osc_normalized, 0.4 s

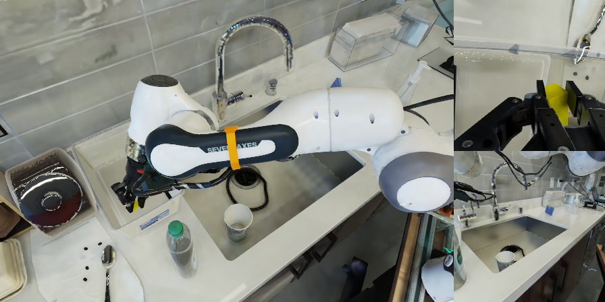R 788 308 273, 10 40 -91, 24 88 41, 28. Camera 412 491 931, 32 -54 -78, -86 -51 0

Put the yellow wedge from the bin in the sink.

[-0.143, -0.385, 0.373, -0.005, -0.003, -0.101, 1.00]
